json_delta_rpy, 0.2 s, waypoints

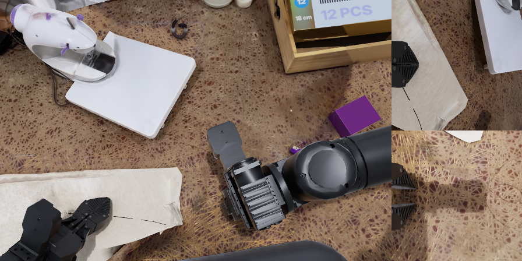R 191 -101 17, 0 0 -100, 22 -97 0, 25. L 234 180 23, 48 -43 -76, -67 -74 0, 0. Camera 146 0 763, 28 -5 -96, -16 -99 0

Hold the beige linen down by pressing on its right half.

{"right": {"position": {"x": 0.0, "y": -0.7, "z": -4.7}, "rotation": {"roll": -0.2, "pitch": 0.1, "yaw": -0.1}, "grip": 0.22}, "left": {"position": {"x": 0.0, "y": 1.0, "z": -3.9}, "rotation": {"roll": 0.2, "pitch": 0.1, "yaw": 0.1}}}
